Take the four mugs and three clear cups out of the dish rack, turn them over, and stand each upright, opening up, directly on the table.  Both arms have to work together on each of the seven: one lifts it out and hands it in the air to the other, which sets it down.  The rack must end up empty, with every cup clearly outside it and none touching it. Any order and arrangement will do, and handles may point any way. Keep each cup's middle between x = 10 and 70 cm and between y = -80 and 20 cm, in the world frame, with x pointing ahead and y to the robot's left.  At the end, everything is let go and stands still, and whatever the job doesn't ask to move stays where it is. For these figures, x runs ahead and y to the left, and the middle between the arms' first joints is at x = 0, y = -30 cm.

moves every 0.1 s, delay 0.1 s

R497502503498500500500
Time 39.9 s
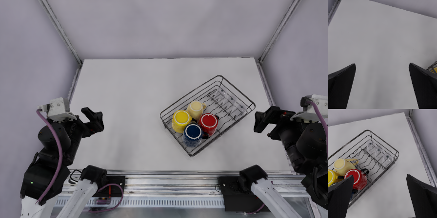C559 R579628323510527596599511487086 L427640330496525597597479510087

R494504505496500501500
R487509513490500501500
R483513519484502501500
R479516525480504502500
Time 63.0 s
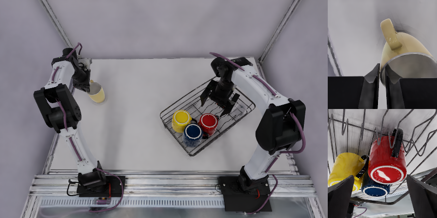C559 R547681356497600503581504441086 L392693397496594534600505497006

R505503492496497498500 L501505493498497498495
R503500495 L501505494498498498495
R501499498 L501505494498498498495
L501505494497498498495
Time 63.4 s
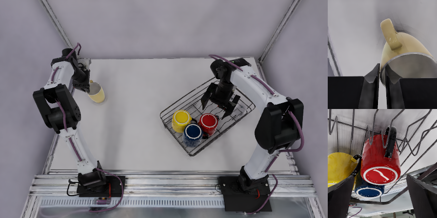C559 R548682353500600498582499443086 L392693397496594535600505498006

L501505494497498498495
L501505494497498498495
L501505494498499498495
L502504495498499498495
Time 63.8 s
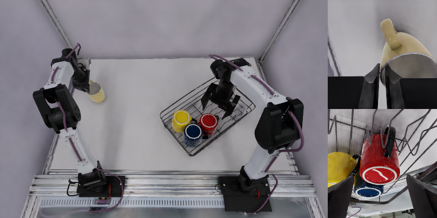C559 R549682353500600498583499444086 L392693397496594535600505499006

L502504495
R499502501 L502503496498500499531
R499504501 L502502497498500500531
R497511501 L501500498499501500527
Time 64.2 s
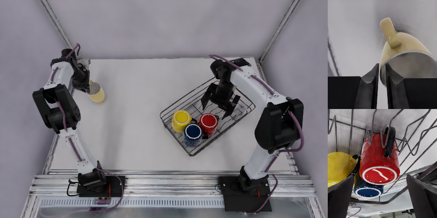C559 R549682353500600497583498444086 L392694396496594534600504500022

R495515503 L500495502
R493518503 L500491502
R491518503503501501500 L500487503
R489515500503501501500 L500477503
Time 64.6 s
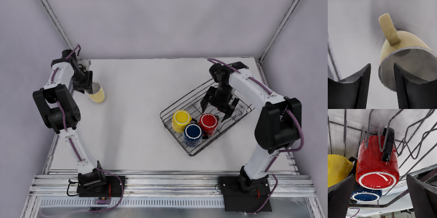C559 R548687351501600495583497444086 L392694396497594534600504500036

R489511498503502501500 L500470504
R490506497503502501500 L500469504
R492502498504502501500 L501474500
R493499499504502502500 L502480497
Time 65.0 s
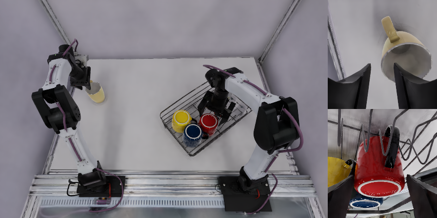C559 R546692349501600494583496445086 L391687397496593536600504500036

R494497499504502502500 L502483497
R495496499504502502500 L502485498
R495496498504502502500 L502486499
R495496498504502501500 L502488499
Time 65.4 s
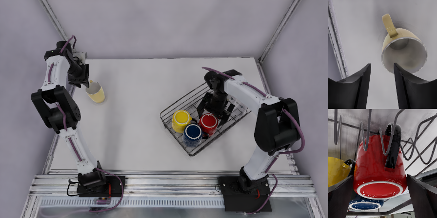C559 R545693348501600495583497445086 L391683397496594535600504500036

R495496498503502501500 L501488499
R496496498503502501500 L501487499
R497496500503502501500 L501489500
R497496501503502501500 L501491501
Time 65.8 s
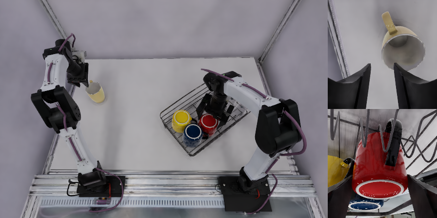C559 R544693346501600496583497444086 L392681396496594535600504500036

R497495502503501501500 L501494500
R498495502503501501500 L501496500
R498495502503501501500 L501495501
R498495502503502501500 L501495501
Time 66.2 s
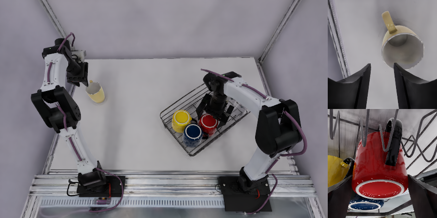C559 R544693346501600496583497444086 L392680396496594534600504500036

R498496502502502501500 L501496501
R498497502 L501497500
R499499502
hold
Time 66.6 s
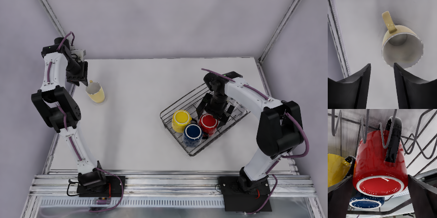C559 R544692346500600497582499443086 L392679396496594534600504500036

hold
hold
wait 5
R499500501501500501460 L505498499501500498500
R499500501501499501460 L509497496502499496500
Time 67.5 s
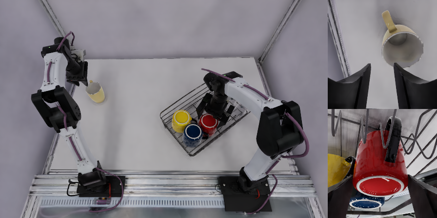C559 R544692346500600498582499443085 L392679396497594534600504500036

R499500500500499500460 L521492489503498490500
R500500500500499500460 L531487482505497485500
R500498500500500500460 L539477477508496481506
R500495500 L543466479512495479506
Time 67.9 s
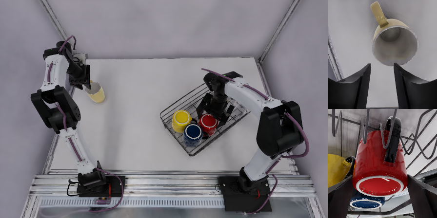C559 R544692346500600498582499443085 L396682392505595530600495500037

R500494500 L538465486512495482505
R499486501 L539470486511495480500
R499477501 L541476485509496478500
R499474501 L538482484507496480500
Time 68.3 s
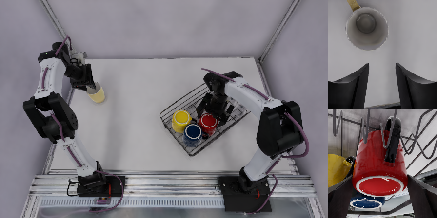C559 R544691347500600498582499443085 L406674386519591538598478503042

R500465500501499502490 L540479483507497479507
R501457500501499504490 L542475483509497478507
R501458499501498504490 L538478485508498480505
R500454498503498509490 L541477483507498478500
